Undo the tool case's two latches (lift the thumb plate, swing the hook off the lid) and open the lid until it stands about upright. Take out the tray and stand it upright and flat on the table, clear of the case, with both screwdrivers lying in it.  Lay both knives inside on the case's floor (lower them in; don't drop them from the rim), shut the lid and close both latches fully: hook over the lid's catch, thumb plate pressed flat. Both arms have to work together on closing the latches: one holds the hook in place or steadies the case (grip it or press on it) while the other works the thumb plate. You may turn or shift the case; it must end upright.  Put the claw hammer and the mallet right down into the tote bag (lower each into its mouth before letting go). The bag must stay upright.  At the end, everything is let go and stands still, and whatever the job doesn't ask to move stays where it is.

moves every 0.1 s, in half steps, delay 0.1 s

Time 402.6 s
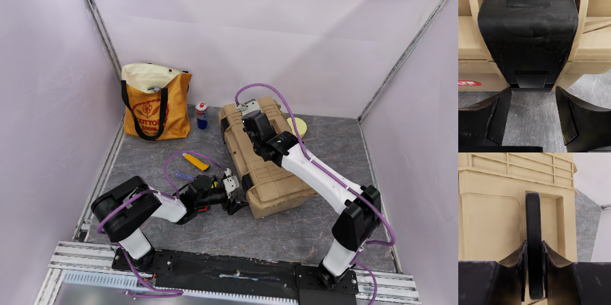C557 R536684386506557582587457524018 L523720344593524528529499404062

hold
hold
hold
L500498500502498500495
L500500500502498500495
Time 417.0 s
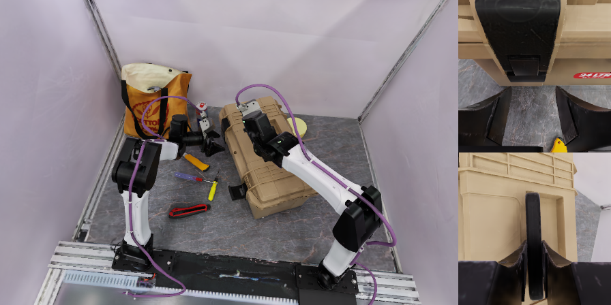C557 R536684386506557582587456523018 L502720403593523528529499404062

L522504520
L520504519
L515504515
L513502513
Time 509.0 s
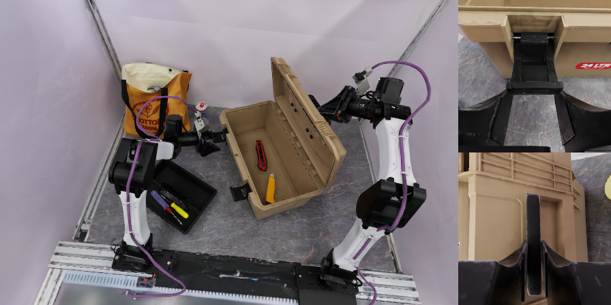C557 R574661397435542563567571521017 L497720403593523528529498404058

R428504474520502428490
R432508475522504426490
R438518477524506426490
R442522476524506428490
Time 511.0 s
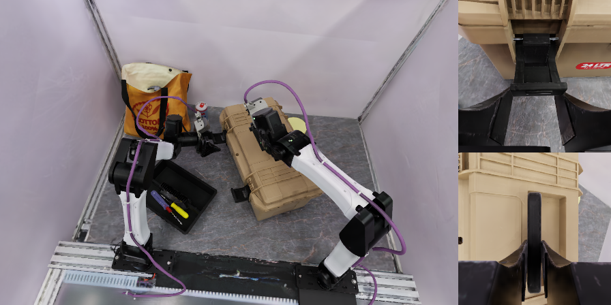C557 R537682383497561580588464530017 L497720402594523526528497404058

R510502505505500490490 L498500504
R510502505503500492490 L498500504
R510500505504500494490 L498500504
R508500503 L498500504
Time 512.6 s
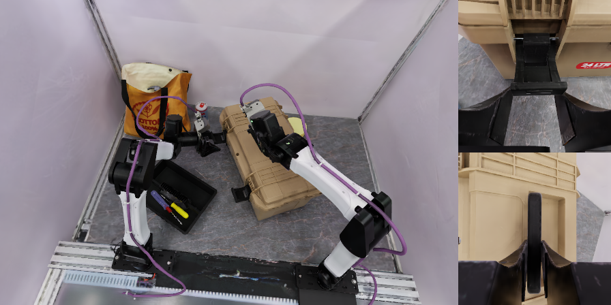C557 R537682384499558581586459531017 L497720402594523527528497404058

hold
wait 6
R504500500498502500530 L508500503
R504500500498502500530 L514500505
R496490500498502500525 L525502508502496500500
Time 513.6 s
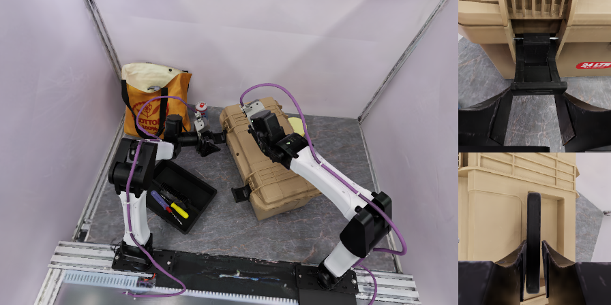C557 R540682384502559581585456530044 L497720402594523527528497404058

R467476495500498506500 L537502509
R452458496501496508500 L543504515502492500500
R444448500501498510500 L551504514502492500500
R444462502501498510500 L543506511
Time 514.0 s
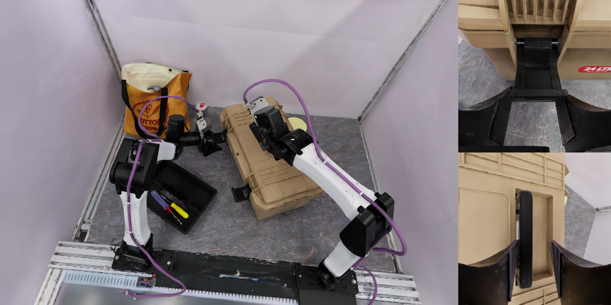C557 R541675385503558582585456529046 L500719404592524531532499405058

R446478500497498508500 L535510507
R449500494492498507500 L528516504
R447504494491498507500 L526518502
R447504494493496509500 L528518502
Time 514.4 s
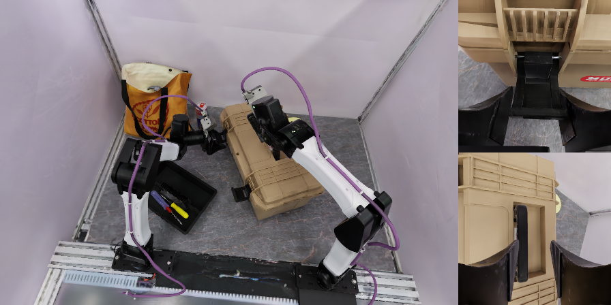C557 R538669386503556583585455528046 L503719405591523533534499406058

R449506494493496509500 L526518500
R451506494495498508500 L524518500
R450506496495498510500 L524518500
R448508496495498510500 L524518500
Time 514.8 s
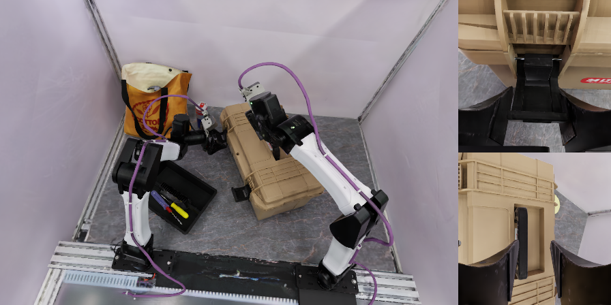C557 R537666386504557582584454528046 L503719405591523533534499406058

R448508496495498510500 L522518500
R450510496495498510500 L522518498
R451516494495498510500 L517518493
R455520493495498510500 L513518491
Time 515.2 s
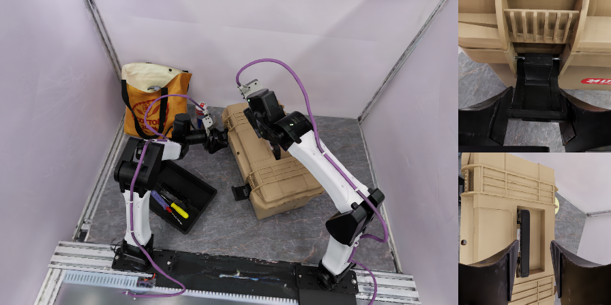C557 R536664386504557582584454528046 L504719406592522533534499406058

R456522495495498510500 L513518491
R456522495495498512500 L513518491
R454520498495496512500 L511516489
R460518497497496510500 L509516489
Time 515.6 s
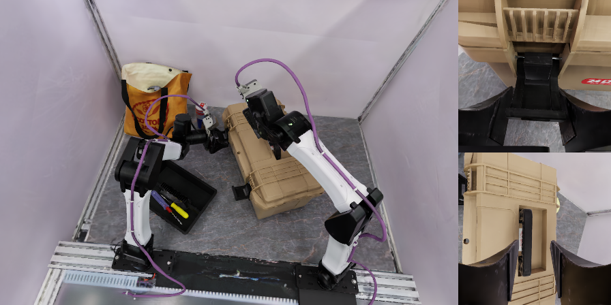C557 R534665386503558582585455528046 L505719407592521533534500406058

R472512498497498508500 L507516487
R484504497499498508500 L505514488494502502500
R492498499500498506500 L505514488494502502500
R496498498 L505514488494502502500
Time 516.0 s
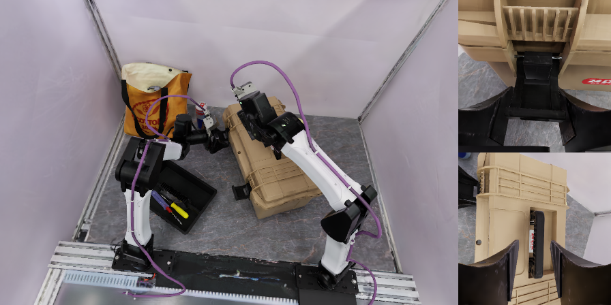C557 R531667386501559581586458529046 L505719407592521534535500406058

L505514486494502502500
L503514486494502502500
L503514486494502502500
R502496500 L503514486494502502500
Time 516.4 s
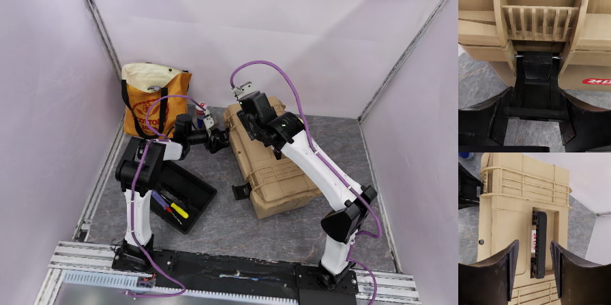C557 R530667386500559581586459530046 L505719407591522534535501406058

L503514486494504500500
R504498500 L503514486494504500500
R504498498 L503514486494502500500
R504496498 L503514488494502502500
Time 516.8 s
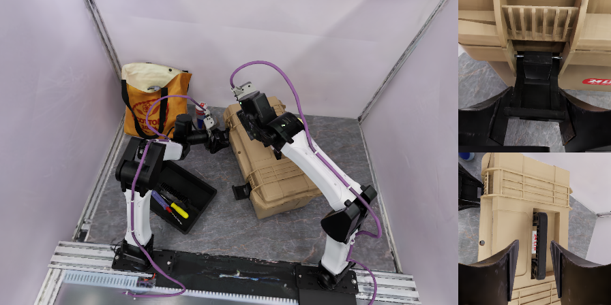C557 R530668386500559581586459530046 L505719407591522534535501406058

R504494498 L501514488494502502500
R504492498 L501514488494502502500
R504494500 L501514488494502500500
R502496500 L501512488494502500500
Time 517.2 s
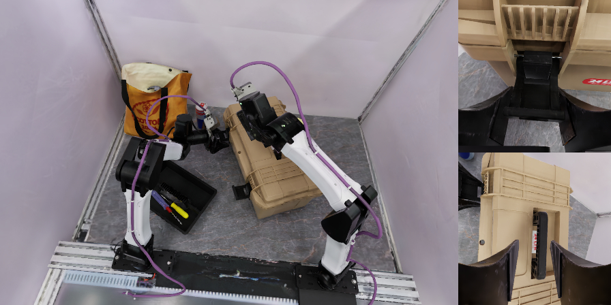C557 R530667386500559581586459530046 L505719407591522534535501406058

L501512488494502500500
L501514488494502500495
L499514488494502500495
L490506499498500500495
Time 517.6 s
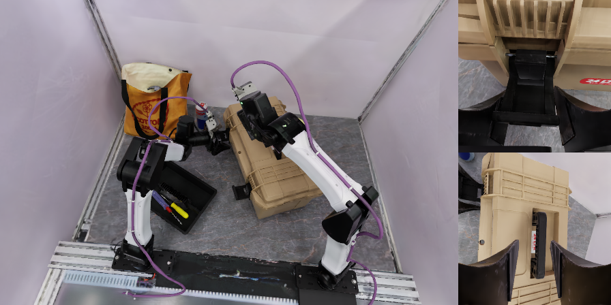C557 R531667385500558581586459530046 L507721406591523534535500406056

L490504495498502498495
L490506495498502498495
L489508493496504498495
L489508491496504498495
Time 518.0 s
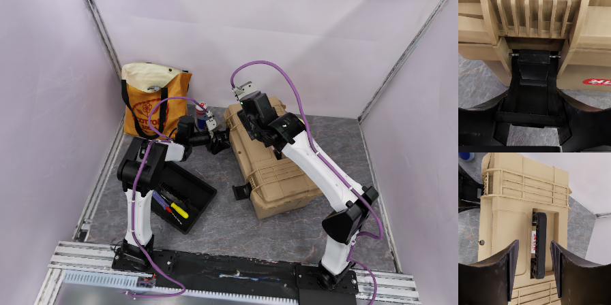C557 R531667385500558581586459530046 L507721406591523535536501407052

L489508491496504498495
L489508491496504498495
L489508491496504498508
L489508493496504498500
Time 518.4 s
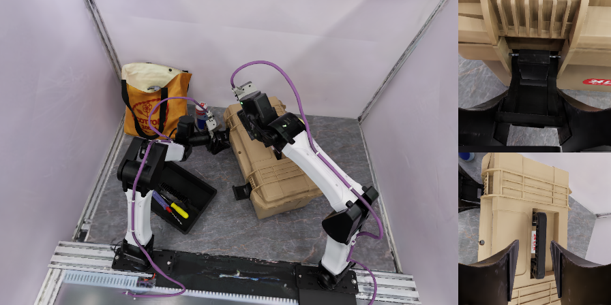C557 R531667385500558581586459530046 L507721406591523535536501407052

L489508493496504498500
L491508493496504498500
L491508493494502498500
L492506495
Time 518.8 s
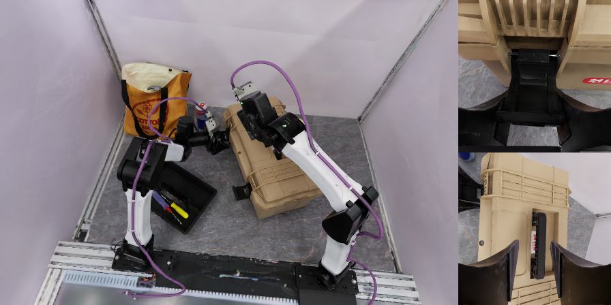C557 R531667385500558581586459530046 L506721406592522533534501406051

L494506496
L496502498
hold
hold
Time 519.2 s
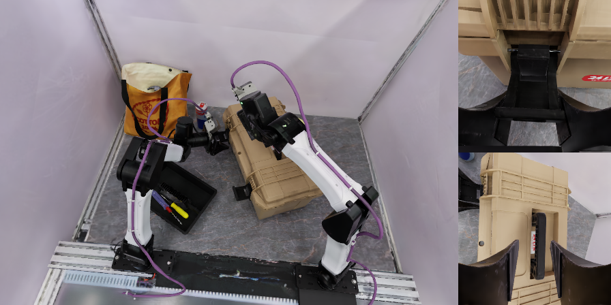C557 R531667385500558581586459530046 L506722405592523533534500406050

hold
hold
hold
hold
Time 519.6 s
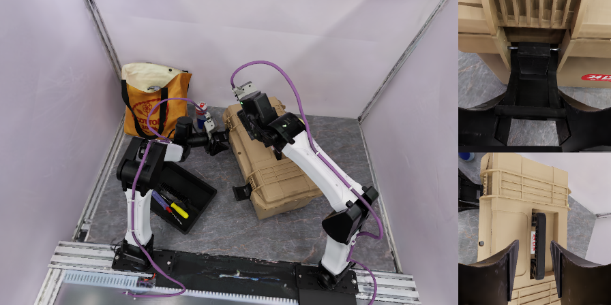C557 R531667385500558581586459530046 L505722405592523533534498406050

hold
R489502509499498508460 L494488500
R477504518499496516460 L488478497
R452508532503490532467 L477472494502500500508
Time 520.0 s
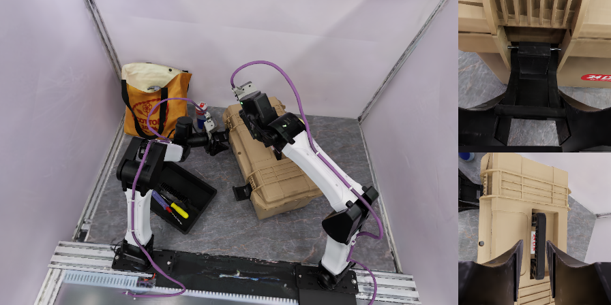C557 R530667385499559581586459530019 L505723405592524532534497406050

R433510545504486546500 L471460492506500500500
R432516550502486548500 L473444494512502499500
R436518549502488546500 L478434496516502499500
R435518543501488544500 L480430500520502498500
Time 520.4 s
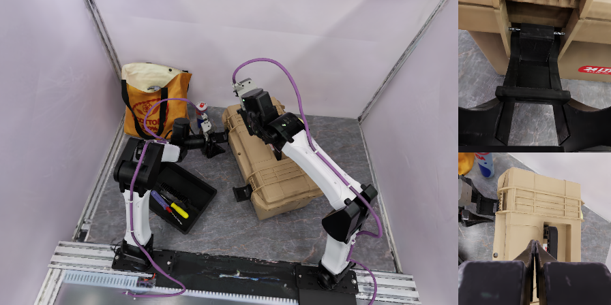C557 R524668390486556582590472534000 L502724401591527531534490407049

R435516539501486542500 L480426506522502498508
R427522546501486544500 L477410516528500498500
R420526554504486546500 L474394522532498497500
R431526546501488538500 L478398526534498497508
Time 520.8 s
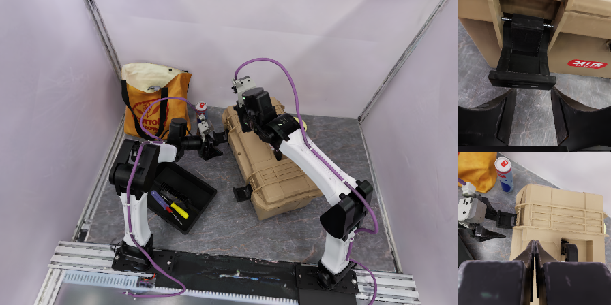C557 R514671396471551581592490539000 L499722397592529527533484407047

R433534541500492528500 L484394525536498497500
R439530537502494520500 L488400525534498499500
R445524534503496516500 L490404527534498499508
R448520528503496512500 L490400531534498499500
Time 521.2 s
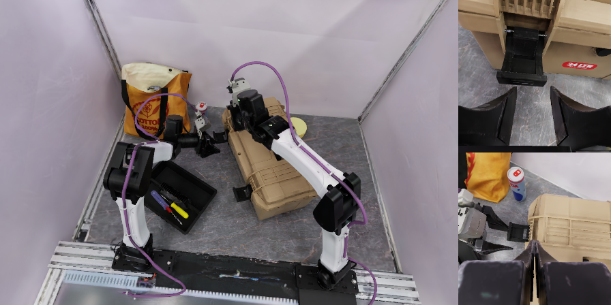C557 R508679401466550580591497540000 L497717396592529527532484407045

R454508524503498510500 L493398537536498497500
R455494520505498510500 L495398539536496497508
R457488515507498509500 L497400540538496497500
R467488513507498508500 L497402538538496497500
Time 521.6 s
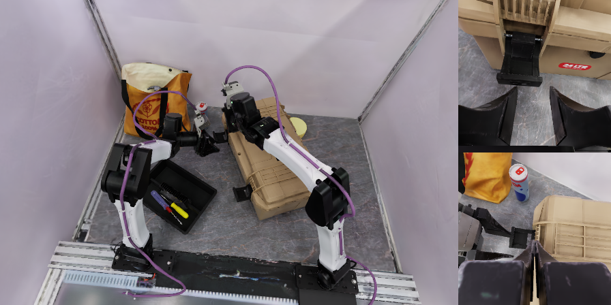C557 R503683403465550579591498541000 L497715396592529526532483407043

R473492514505500508500 L499402540538496497508
R475492516505500508500 L499402542538496497500
R475492518505502508500 L501400542540496497500
R475494516504502506500 L501398542540496497500
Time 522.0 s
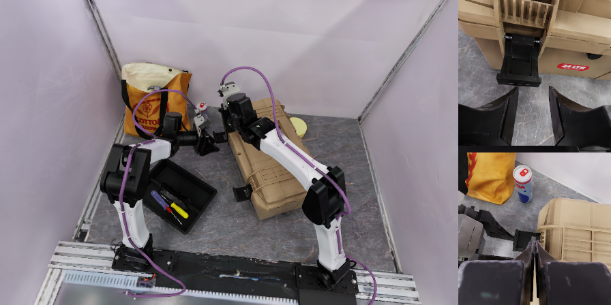C557 R501685404464550579591498542000 L497714396592530526532482407041

R477492514504502506500 L501398542542496497500
R481488510504500506500 L501400544542496497500
R485484507505500508500 L501404544542496497500
R487480509505500508500 L499406544542496497500
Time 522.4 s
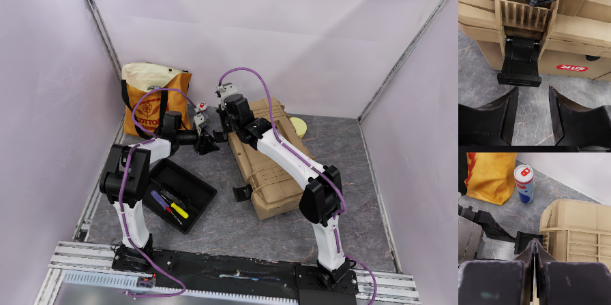C557 R500686405465550579591498542000 L497713396592529526532482407041

R487482509505500508500 L499408542540496497500
R489482507505502508500 L499408542540496497500
R489484507504500506500 L501416538538496497500
R492490505 L500438530532496499500
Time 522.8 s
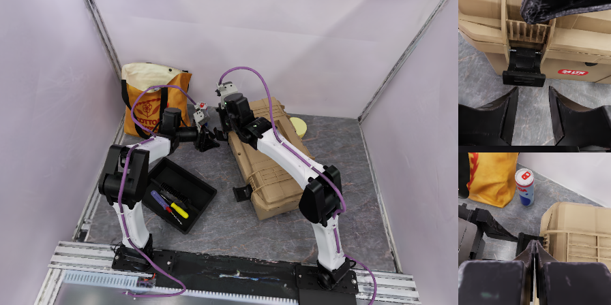C557 R499685406464549580591499542000 L497707398592527528532488406041

R494496502 L498474520520496500500
L497504512506496502500
L497514508
L497514508
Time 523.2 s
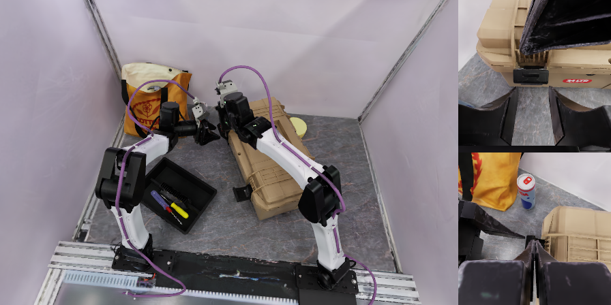C557 R498684406463547580591500542000 L497700400593522531532498405041

L498514506
L498514506
L498512506
L496514504
L496514504
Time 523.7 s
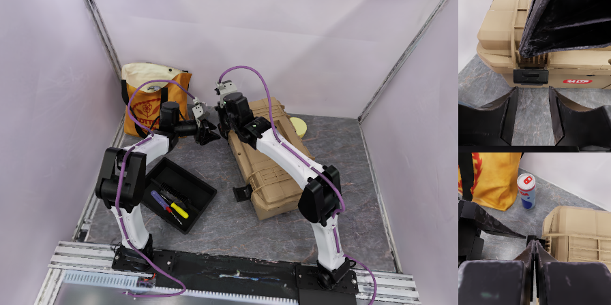C557 R498684406463547580591500542000 L498699401593522531532498405041

L496514504
L496514504
L496514502
L496514502
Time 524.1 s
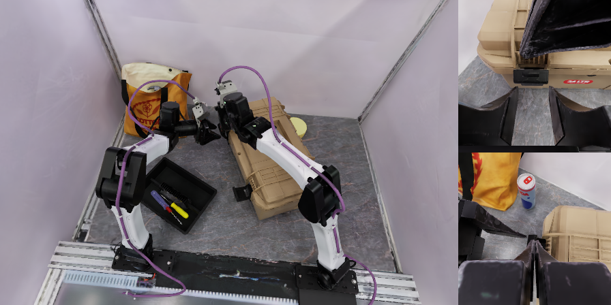C557 R498684406463547580591500542000 L498700401593521531532499405041

L496514500
L496512500
L496512500
L486510495496498502527
L475504490496498502526
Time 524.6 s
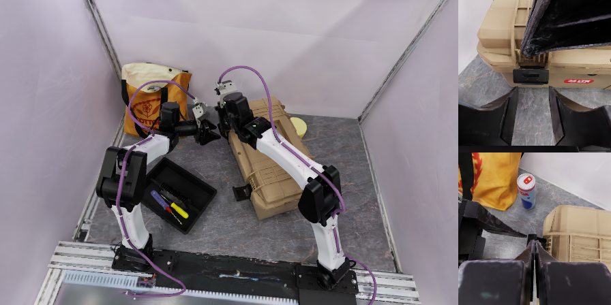C557 R498684406463547580591500542000 L497701402592522533534500406049

L460506479496502500519
L457504463498508496500
L460528451498514494500
L468544446499518492500
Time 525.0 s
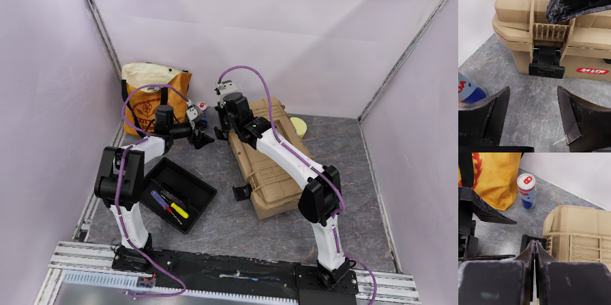C557 R498684406463547580591500542000 L488707404588527540541499409067

L498544454505522490500
L526546468507524489500
L559532481507524489500
L581510490507524489500
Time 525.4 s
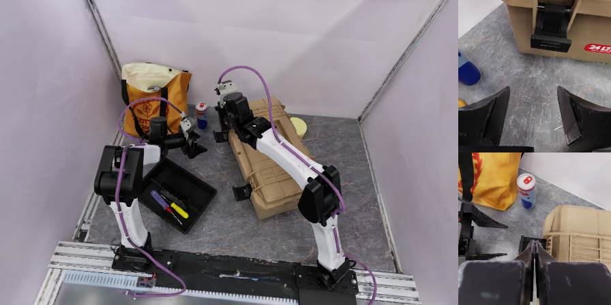C557 R498684406463547580591500542000 L483722401587529540543497410068

L594482493509522487500
L590464499507518487500
L562454503507514487500
L540450503505512490500
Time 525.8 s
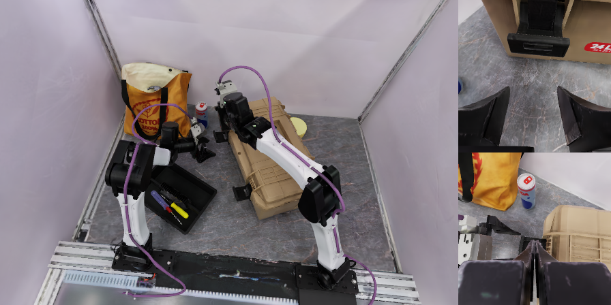C557 R498684406463547580591500542000 L493726402589528537539499408068

L528454496503512490500
L527460490501514490500
L527460488501514490500
L527460486501516490500
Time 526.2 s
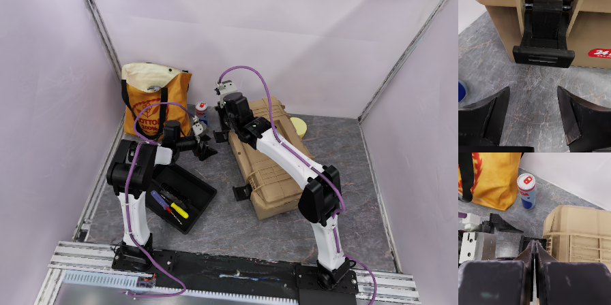C557 R498684406463547580591500542000 L493725403588527538540500408068

L527464484501516490500
L523470482499514492500
L517478483500512494500
L509482487500508496500
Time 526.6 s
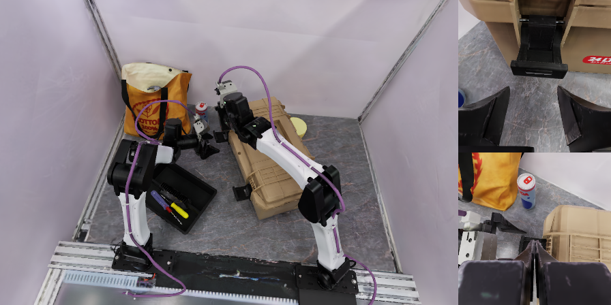C557 R498684406463547580591500542000 L496722402591524534536498407068

L504486494
L500488498
L498490500
L498492500
